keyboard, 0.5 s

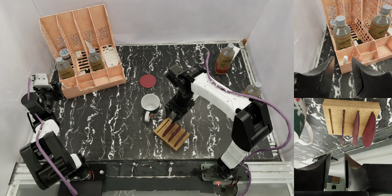R 80 799 376, -15 99 -8, 74 6 -67, 29. L -437 748 526, -3 7 100, 100 6 2, 34. Camera 938, -3 86 51, 100 3 0

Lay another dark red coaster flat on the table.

R> w1 x1 L> x1
